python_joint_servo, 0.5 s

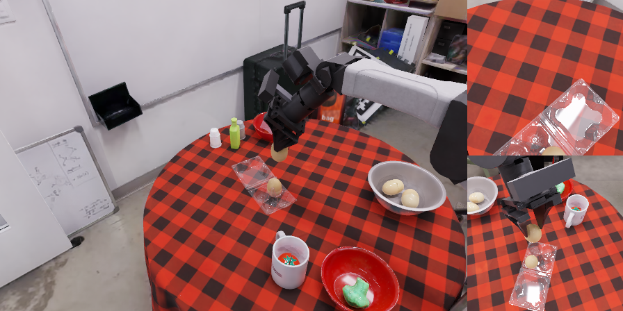R joints -3 149 147 -53 -20 -33, 605 0 221, 56 31 -77, 56 -82 8, 37. Camera 196 496 699, 60 -50 -63, -67 -74 -5
arm.servo_j([-0.058, 2.607, 2.567, -0.918, -0.345, -0.573])
arm.gripper.move(0.037)

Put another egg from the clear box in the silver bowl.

arm.servo_j([-0.170, 2.368, 2.318, -1.043, -0.233, -0.477])
arm.gripper.move(0.031)
